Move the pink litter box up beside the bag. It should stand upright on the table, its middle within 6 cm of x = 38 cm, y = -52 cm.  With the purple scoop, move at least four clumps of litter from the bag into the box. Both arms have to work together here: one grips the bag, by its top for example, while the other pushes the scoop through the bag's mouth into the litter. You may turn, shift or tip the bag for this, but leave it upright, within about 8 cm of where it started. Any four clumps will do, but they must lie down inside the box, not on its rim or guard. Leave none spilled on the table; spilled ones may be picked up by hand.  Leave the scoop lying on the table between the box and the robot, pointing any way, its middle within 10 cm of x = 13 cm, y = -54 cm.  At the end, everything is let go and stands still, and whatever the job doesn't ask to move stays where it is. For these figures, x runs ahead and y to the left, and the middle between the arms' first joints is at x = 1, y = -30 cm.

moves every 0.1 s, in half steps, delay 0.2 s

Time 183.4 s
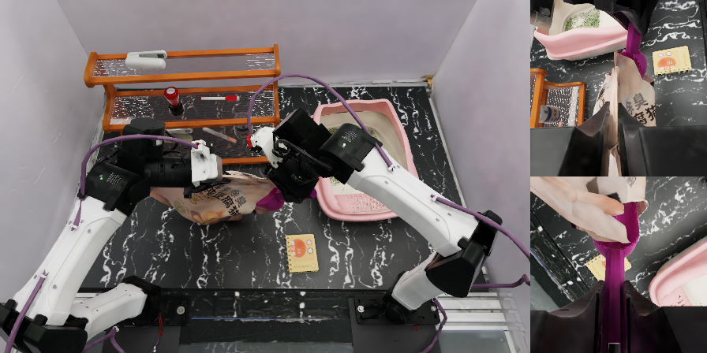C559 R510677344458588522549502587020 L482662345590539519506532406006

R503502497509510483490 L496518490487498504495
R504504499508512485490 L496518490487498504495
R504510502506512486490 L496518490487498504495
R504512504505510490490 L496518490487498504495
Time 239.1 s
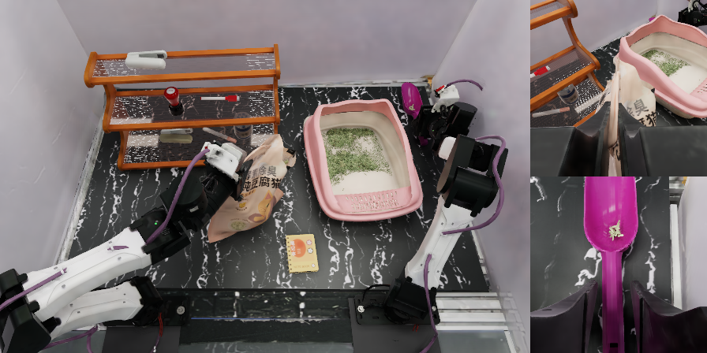C559 R622726438492540591600499509038 L491663358556502583582510444006

R489502494541492506500 L497532479502510485495
R490504492545492508500 L505540485499510490495
R495498494546494509500 L510536488499510493534
R495492494549496509500 L510536488499510493534
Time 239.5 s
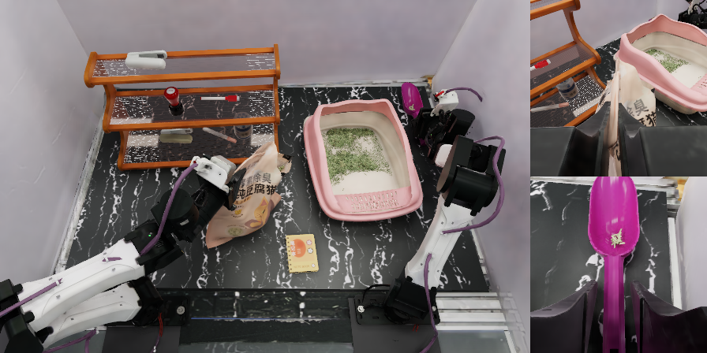C559 R621726439491528596599497510038 L487666355556498583583508444006

R492500494543496509500 L509548486494510500528
R490512492539496510500 L516620491475510526500
R491512490527496508500 L527676500461510543500
R492506488517496506500 L531698504457510550500
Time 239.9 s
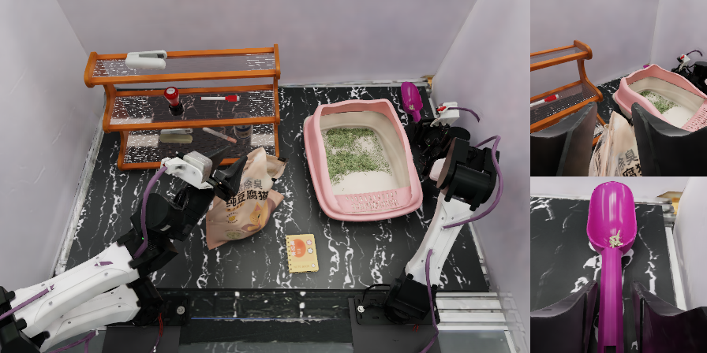C559 R622728439490508599599498510038 L485647353552472580584499445039

R495490491510496505500 L531702504457510550500
R495492491506496503500 L531702504457510550500
R493502490501496504500 L531702504457510550500
R495506491 L532704506455510552500
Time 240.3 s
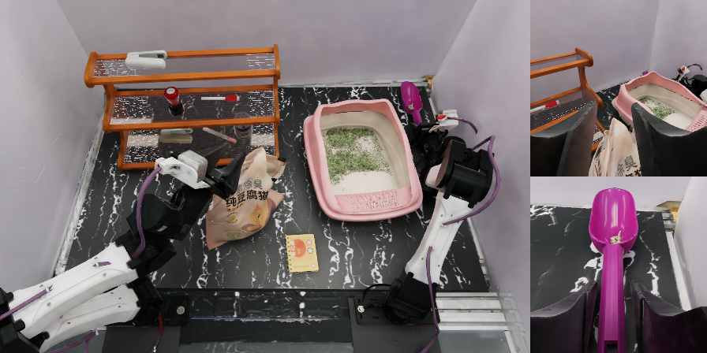C559 R622729439490499599599498510038 L484645353552470580584498445039

R495508491 L528696501455510549500
R496508493 L521690500458508546500
R497506497 L510666496463506542500
R499504499 L499608490469502537500
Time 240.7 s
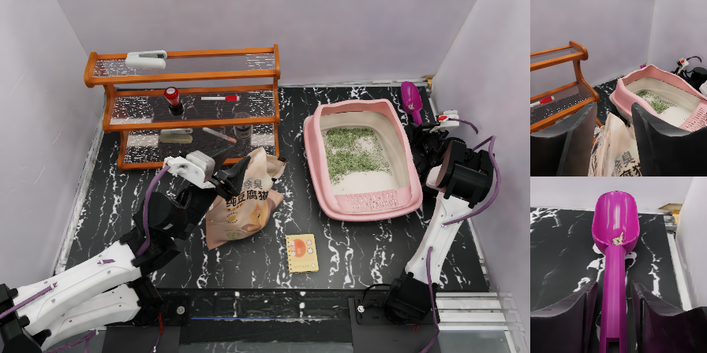C559 R621729438489498599599499511038 L487651354555476580582500443039

L489542485476500530500
L488518484478500526500
L485502484480498523500
L487492482485498519500
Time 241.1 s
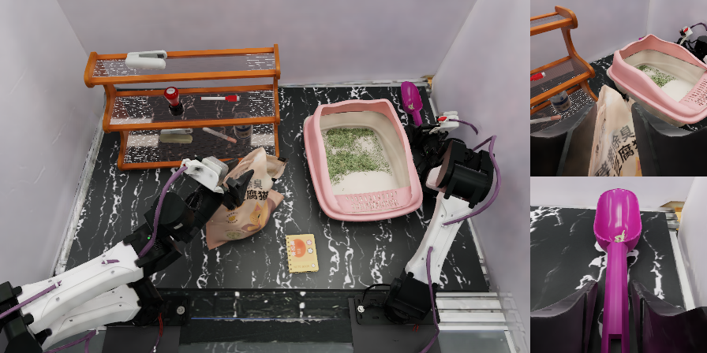C559 R621729438488498599599500512038 L488661354559490580581503441039

L487490480488498516500
L488492481489498515500
L487496485491496514500
L485498489491494514500
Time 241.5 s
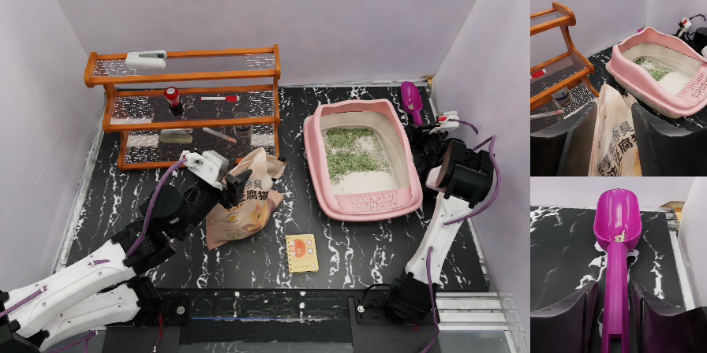C559 R621729438488498599599500512038 L488657352560496580580504440039

L485496489491494511500
L485494489492496510500
L484492488492496510500
L485496489494496508500
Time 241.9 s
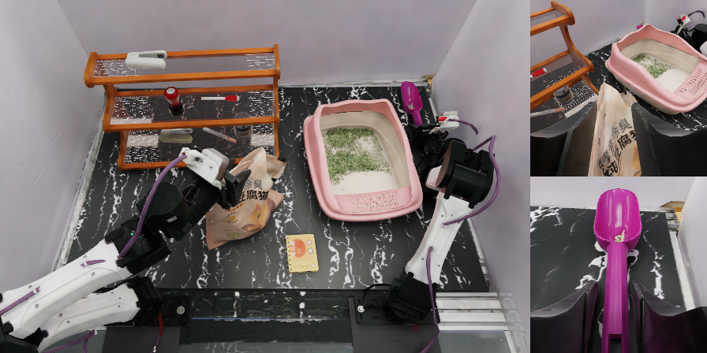C559 R621729438488498599599500512038 L487655350560499580580505440039

L486498491494496508500
L488504492497496508500
L489506494497494508500
L489504494497494508500
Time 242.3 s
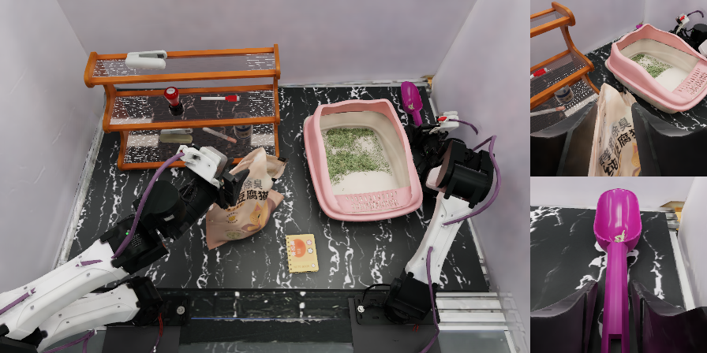C559 R621729438488498599599500512038 L487654350561500579579505439039

L490504495495494507500
L489502497497496506500
L492502500498496504500
L494506500
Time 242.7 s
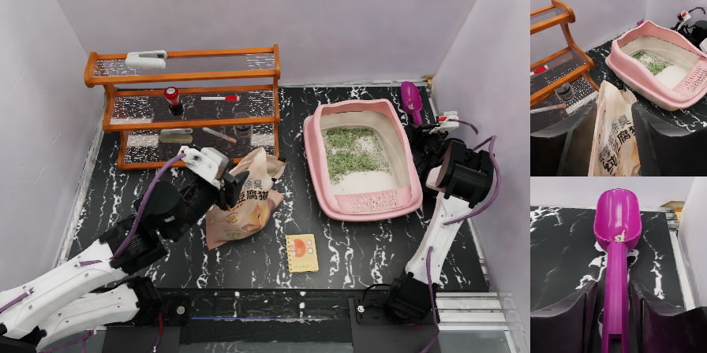C559 R621729438488498599599500512038 L487654349560502580580505440039

L499506501
hold
hold
hold
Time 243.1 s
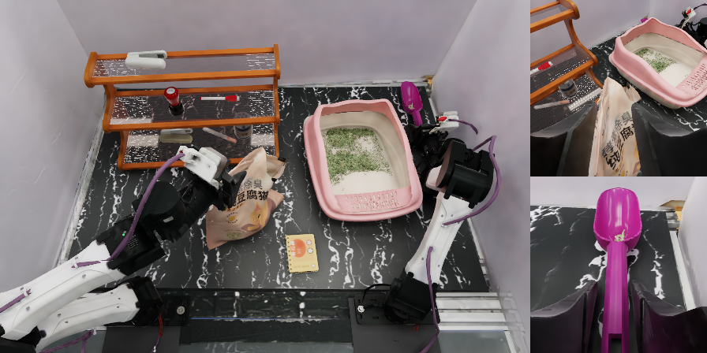C559 R621729438488498599599500512038 L485654349558504581581506442039

hold
R500500500500500500462 L504510507488502511500
R500500500500500500462 L505520514475502520500
R500500500500500500476 L503528519463500528500
R500500500500500500481 L503546521455500533500
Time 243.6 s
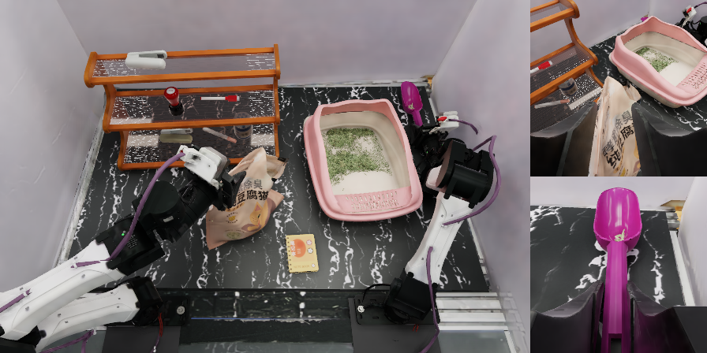C559 R621729438488499599599500512023 L485654349558505581581506441039

R500500500500500500481 L499566517447500537500
R500500500500500500481 L492566512447502537500
R500470497499500501490 L490560509450500534500
R500442492496500504490 L488546505455500528500
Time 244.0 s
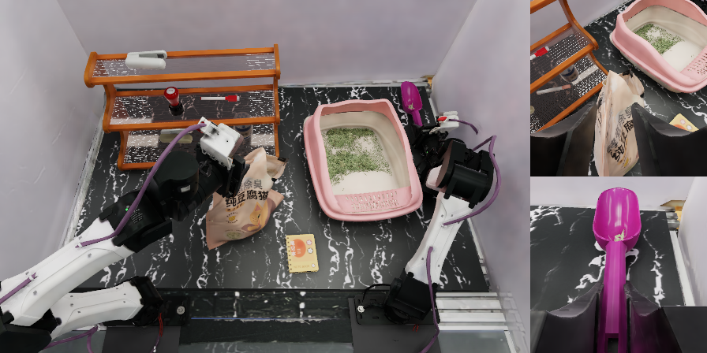C559 R621729438488499599599500512020 L487656354555528579580508441039

R500426492494500503490 L490540501461500522500
R501400489 L490540501464500522500
R502378490500500500490 L489538502464498522500
R499372487 L488532505465498521500
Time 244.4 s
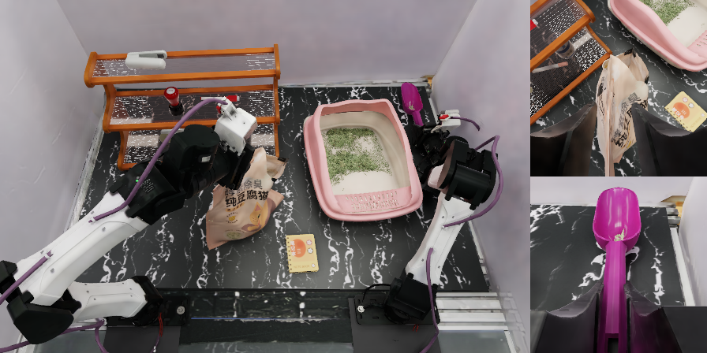C559 R621727436488503599599503511020 L487659357550549572579508440039

R492372483501498499490 L490528509466496520500
R485378478499498499490 L491528511466496520500
R480392475494496500490 L492524510469496517500
R468400467490494498490 L497530511475496512500
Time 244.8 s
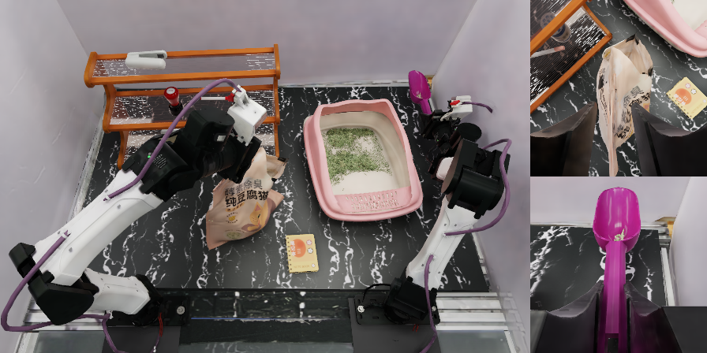C559 R621712435489503599599503511020 L488662359544562565579509439039

R458406463489494497490 L497536511480496508500
R451416458487492495490 L498536513486496505500
R443422452486490494490 L501536513490496501500
R436430447483488494490 L502538514493496498500
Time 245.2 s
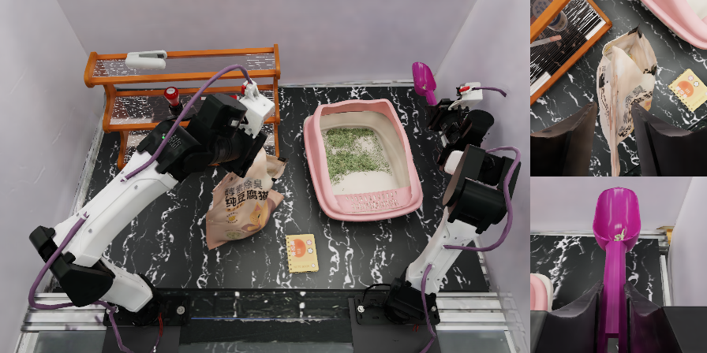C559 R619698430489508599599504511020 L489665362539571559578508439039

R426440440482488492490 L504542513496498496500
R441456456486490494490 L501542513494496497500
R443464449486488494490 L498542507496498498500
R443470443486490494490 L497530506496496498500
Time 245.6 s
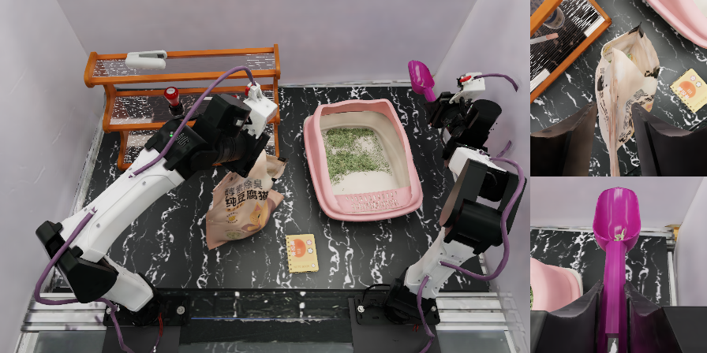C559 R612688423486515598599504514020 L490669363538573557579508439039

R435470429483488494490 L496536504
R443464443490488492490 L493530501
R443462441492488491490 L493524501496496498461
R445476436489488491490 L493516501497496497461
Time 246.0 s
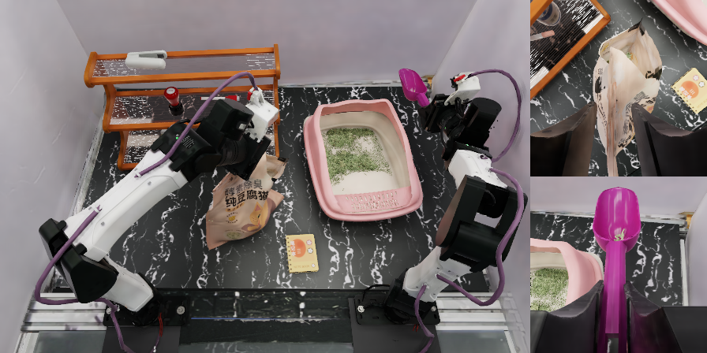C559 R605685415483524596598504517020 L490672363537573557578508438039

R436488420485486492490 L493512501497496497475
R446486438490488492490 L494512500497498497494
R449486435492488491490 L494512500497498497493
R449494432490488492490 L496512498497498497493
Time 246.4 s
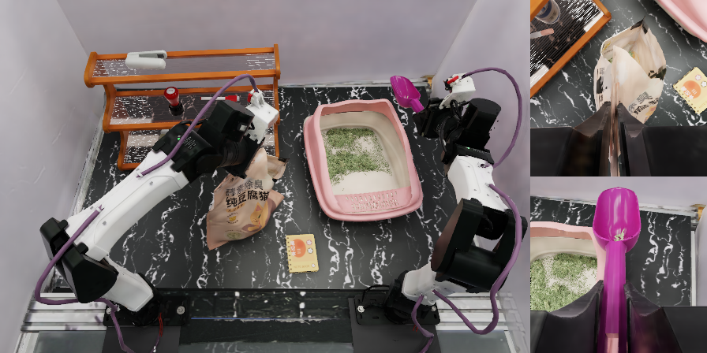C559 R598682406479530593598503521020 L490673364537574557579508439008

R442506418485486492490 L499510499
R441508411486486491490 L499510499
R442508409489486491490 L499510499
R448518410486486491490 L499510499
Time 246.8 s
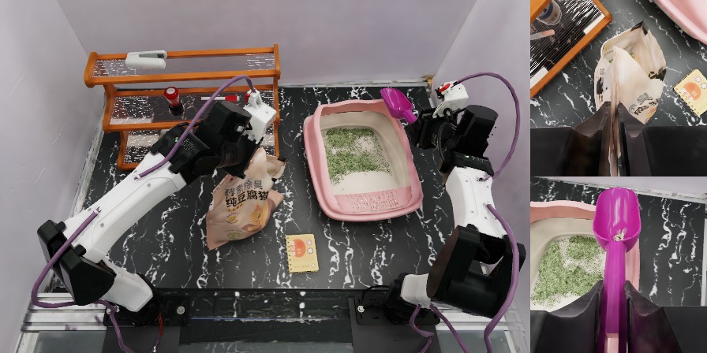C559 R591681396476536590597502525020 L489673364537573558579507439008

R452530411485486492490 L506498503500498497493
R453536413485486492490 L511486509506498492493
R455542411485486492490 L518474516510498488493
R466530436489488494490 L518474516510498488493
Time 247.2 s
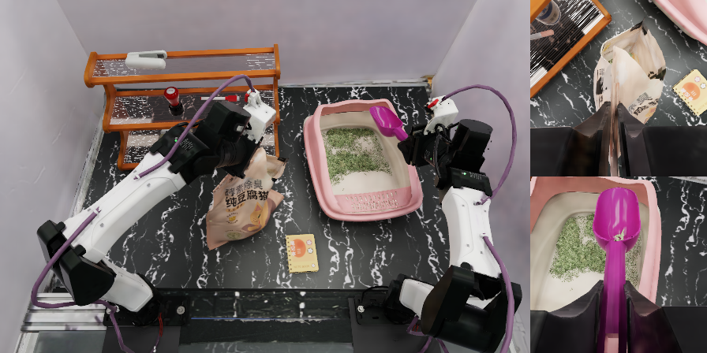C559 R584683383472542586595501530020 L489673364538573557579507439008

R470530438490488492490 L524466521512498486493
R472534436490490492490 L530458527515498484493
R467546422488488492490 L535450530518498481493
R473536449482490489490 L546448536518498481493
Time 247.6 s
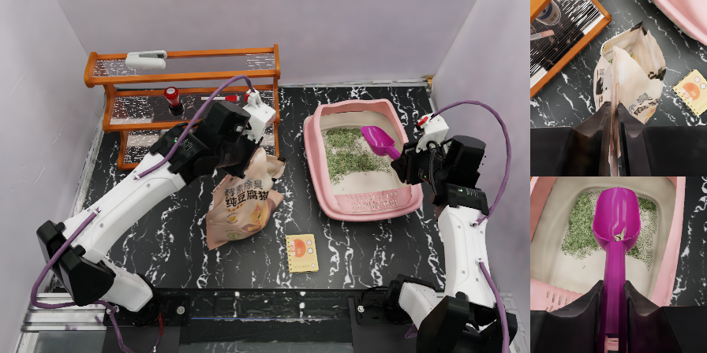C559 R579688373470548582594502534020 L489673364538572558579507439008

R484526482475494485490 L556446544518496481493
R492524510470496482490 L567446550518496481493
R500500500500500500490 L500500500500500500493
R500500500500500500490 L500500500
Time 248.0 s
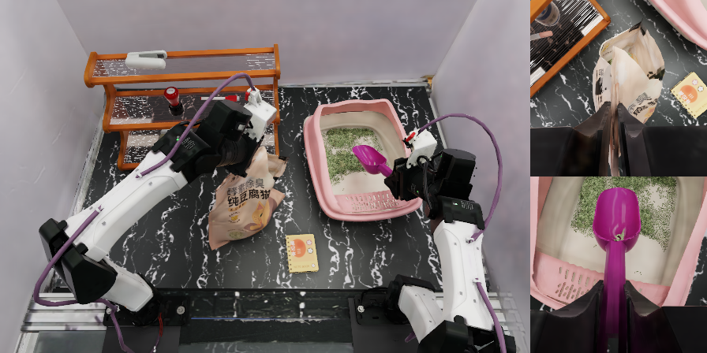C559 R575693365468557576593502538020 L490673365538572558580505440008

R499488493508500500490 L492500497
R490482507506496500490 L495500494
R490486509504496502490 L495500494
R491484508506496500490 L495500494
